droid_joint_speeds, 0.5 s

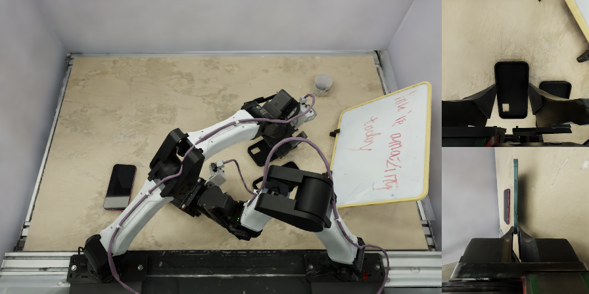R joints 69 122 42 61 17 81, 190 150 33, 59 74 -32, -1 -40 -92, 8. L joints -52 148 130 -37 4 7, 371 -168 22, 28 -48 -83, -86 -51 0, 75. Camera -157 11 957, 48 0 -88, 0 -100 0

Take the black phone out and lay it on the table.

[0.00, 0.00, 0.00, 0.00, 0.00, 0.00, 1.00, -0.01, 0.00, -0.01, 0.00, -0.01, 0.00, 0.00]
